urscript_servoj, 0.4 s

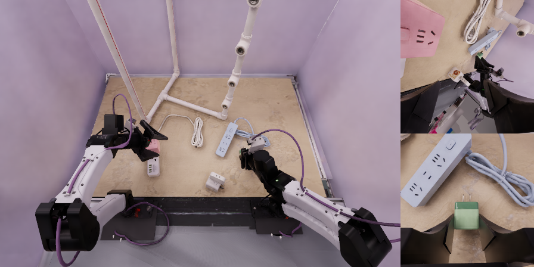R joints 35 46 6 7 17 11, 227 -200 40, 83 21 -52, 25 -97 1, 41. L joints 0 62 41 -39 40 -55, 224 172 150, 38 -64 -67, 52 -45 73, 83. Camera -108 10 855, 48 0 -88, 0 -100 0
servoj([0.6043, 0.7950, 0.1072, 0.1215, 0.3028, 0.1848]) # right
rq_move(137) # right
servoj([0.0037, 1.0736, 0.7203, -0.6834, 0.7042, -0.9564]) # left
rq_move(16) # left

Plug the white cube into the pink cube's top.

rq_move(255) # right
servoj([-0.0405, 1.0512, 0.6486, -0.4597, 0.8955, -0.6768]) # left
rq_move(14) # left
